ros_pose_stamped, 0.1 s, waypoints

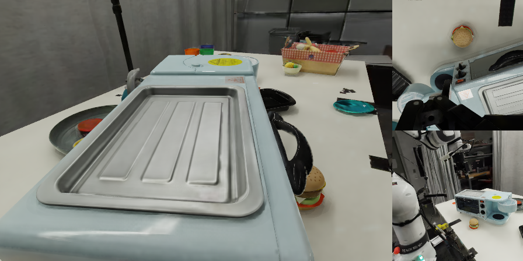R 374 137 376, 9 -4 -100, -1 100 -4, 88. Camera 402 455 315, 42 -76 -49, -88 -46 -4
pose: {position: {x: 0.3744, y: 0.1370, z: 0.3756}, orientation: {x: -0.008, y: 0.999, z: -0.020, w: 0.044}}
gripper: {position: 0.0882}

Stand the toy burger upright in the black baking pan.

pose: {position: {x: 0.3790, y: 0.1281, z: 0.3256}, orientation: {x: -0.008, y: 0.999, z: -0.020, w: 0.044}}
